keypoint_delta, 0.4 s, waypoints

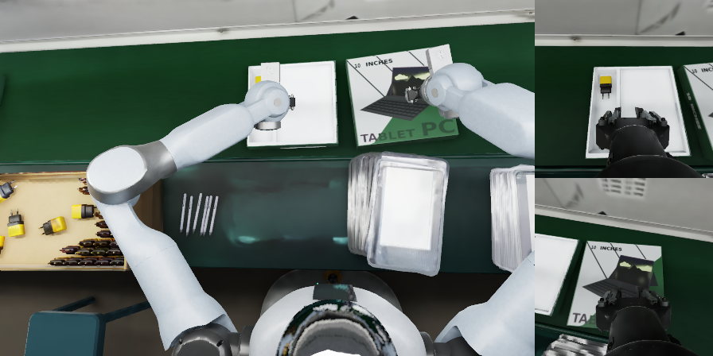R 241 1088 477, -6 93 37, 99 -1 17, 33. L -120 1117 485, 1 92 39, 100 0 -3, 34. Camera 1192, -14 96 23, 99 14 0

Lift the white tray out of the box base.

R500500500497501498505500500 L477516528502502497493502493
